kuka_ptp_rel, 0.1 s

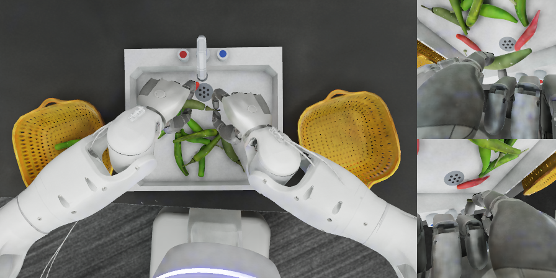R joints 68 -35 -9 91 -76 -12 -32, 490 -8 107, 8 46 -88, -99 16 -1, 2, tips -41 -89 189, -40 -96 188, -24 -75 101, -4 -76 95, 16 -83 86. L joints 69 -40 2 93 -86 19 -31, 501 50 116, 0 -23 -97, 100 -2 0, 17, tips -42 80 196, -42 105 195, -21 73 101, -1 75 98, 17 80 87. Camera 435 -1 856, -2 1 -100, 1 -100 -1

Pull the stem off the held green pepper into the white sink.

R: PTP_REL {A1 -0.01, A2 -0.16, A3 -0.04, A4 0.01, A5 -0.03, A6 -0.04, A7 0.11}
R: GRIP(1.7)
L: PTP_REL {A1 0.00, A2 0.00, A3 0.00, A4 -0.01, A5 0.00, A6 0.00, A7 -0.05}
L: GRIP(17.6)
